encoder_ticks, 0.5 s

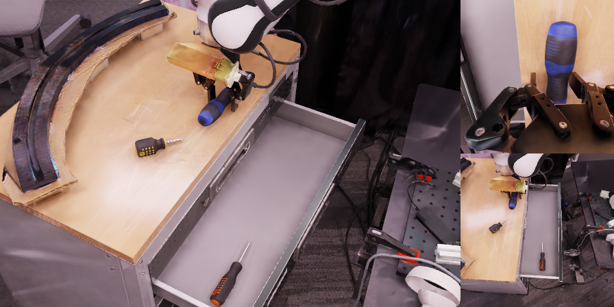R joints 14 22 -14 -117 9 136 90, 590 4 22, -3 1 -100, 99 -11 -3, 50. Camera 199 846 827, 28 -63 -72, -91 -41 0
2207,2296,1886,717,2149,3599,3074,50

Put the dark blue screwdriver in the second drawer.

2207,2308,1889,712,2153,3628,3072,0
